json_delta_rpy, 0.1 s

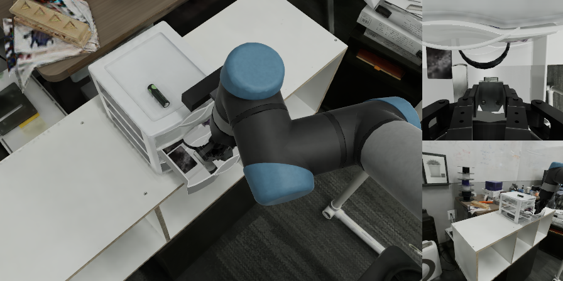R 548 -96 94, 14 0 -99, -1 -100 0, 26. Camera 316 141 785, 34 -30 -89, -65 -76 1

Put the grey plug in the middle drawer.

{"arm": {"position": {"x": -0.3, "y": 0.8, "z": -1.4}, "grip": 0.05}}
